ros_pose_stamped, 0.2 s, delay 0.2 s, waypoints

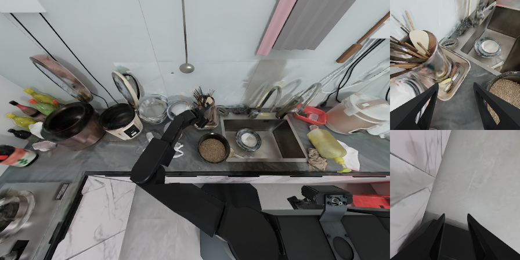R 141 -534 -441, 12 -32 -94, -94 -34 0, 43. L 635 276 179, 48 -54 -70, -80 -59 -9, 69. Base. Camera 216 334 756, 50 1 -87, 0 -100 -1
right_pose: {position: {x: 0.1413, y: -0.5336, z: -0.4409}, orientation: {x: 0.807, y: -0.565, z: 0.140, w: 0.098}}
right_gripper: {position: 0.0435}
left_pose: {position: {x: 0.6352, y: 0.2760, z: 0.1793}, orientation: {x: 0.812, y: -0.433, z: 0.366, w: 0.137}}
left_gripper: {position: 0.0691}
base: {forward: 0.0000, left: 0.0000, turn_left: 0.000}

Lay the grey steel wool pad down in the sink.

right_pose: {position: {x: 0.1415, y: -0.5335, z: -0.4409}, orientation: {x: 0.808, y: -0.563, z: 0.147, w: 0.098}}
right_gripper: {position: 0.0436}
left_pose: {position: {x: 0.6354, y: 0.2761, z: 0.1792}, orientation: {x: 0.811, y: -0.437, z: 0.365, w: 0.138}}
left_gripper: {position: 0.0701}
base: {forward: -0.0001, left: -0.0206, turn_left: -0.001}
